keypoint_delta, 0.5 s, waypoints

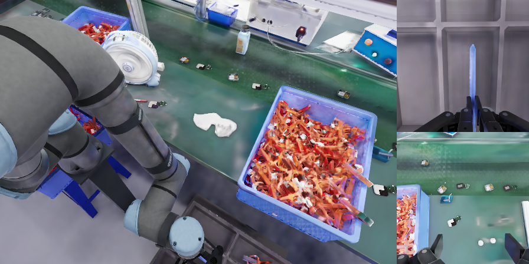R 630 289 143, 25 89 39, 85 -1 -53, 88. L -24 826 83, 0 100 0, -54 0 -84, 8. Camera 698, 0 82 57, 100 0 0

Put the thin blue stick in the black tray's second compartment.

L504510500505499507497499494
